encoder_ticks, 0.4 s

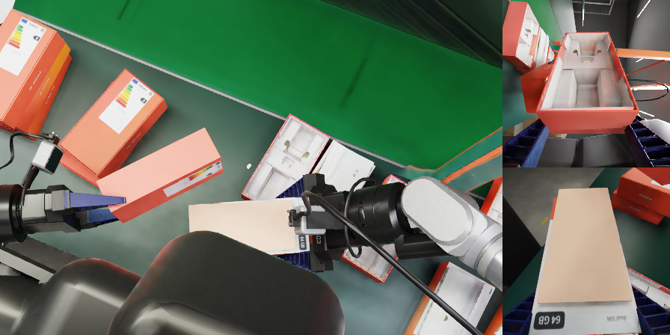R joints -64 -57 86 -96 49 -45 -7, 236 -31 126, -35 71 -60, 89 45 0, 91. L joints 7 86 -63 -105 25 -69 -6, 165 197 244, 49 -87 0, 7 4 100, 85. Camera 123 -25 1175, 18 7 -98, 38 -92 0
1318,1396,3028,951,2601,1539,1963,91,2125,3026,1330,856,2329,1264,1975,85

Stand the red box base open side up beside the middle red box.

1341,1367,3029,931,2601,1561,1953,80,2209,3046,1403,764,2423,1421,2249,74
